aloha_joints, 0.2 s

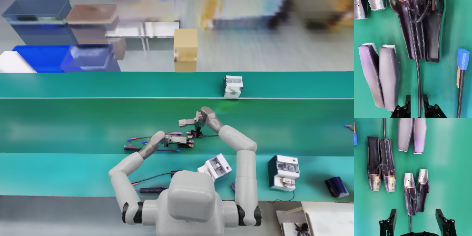R joints 94 9 -120 -50 40 27 56, 577 -65 95, 14 11 -98, 99 3 14, 69. L joints -52 31 66 -84 29 42 -69, 522 142 19, 31 -5 -95, -95 4 -31, 20. Camera -103 25 1312, 54 4 -84, 2 -100 -3
[-0.912, 0.549, 1.148, -1.469, 0.499, 0.732, -1.199, 0.28, 1.642, 0.156, -2.092, -0.869, 0.698, 0.464, 0.985, 0.99]

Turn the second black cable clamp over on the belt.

[-0.913, 0.549, 1.150, -1.467, 0.491, 0.731, -1.199, 0.28, 1.642, 0.156, -2.092, -0.869, 0.698, 0.464, 0.985, 0.99]
